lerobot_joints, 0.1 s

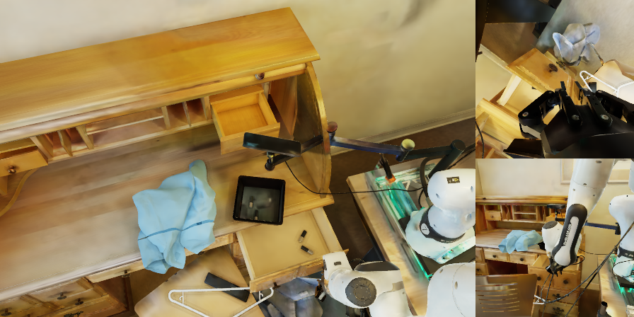R joints 73 40 -45 -150 39 163 43, 366 23 157, -4 -34 -94, 75 61 -26, 24. Camera 722 260 1411, -14 -51 -85, -96 27 0
{"j1.pos": 73.2, "j2.pos": 39.7, "j3.pos": -44.9, "j4.pos": -150.4, "j5.pos": 39.3, "j6.pos": 163.5, "j7.pos": 43.3, "grip.pos": 27}

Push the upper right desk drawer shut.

{"j1.pos": 68.2, "j2.pos": 48.2, "j3.pos": -40.1, "j4.pos": -145.6, "j5.pos": 40.0, "j6.pos": 164.4, "j7.pos": 43.6, "grip.pos": 27}
